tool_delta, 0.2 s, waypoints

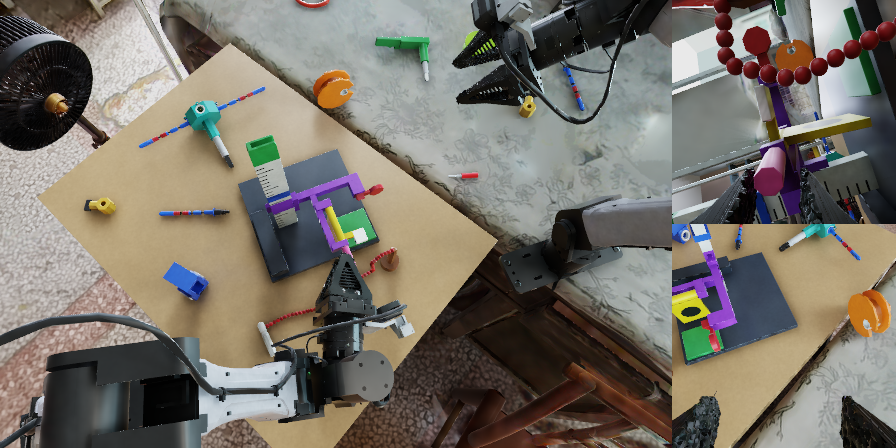R 168 468 400, -79 61 1, 1 0 100, 60. L -2 622 181, 1 7 100, -35 93 -7, 24. Camera 709, -2 93 37, 100 2 0

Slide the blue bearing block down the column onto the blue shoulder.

R500500500500500500501 L495482478501499493500
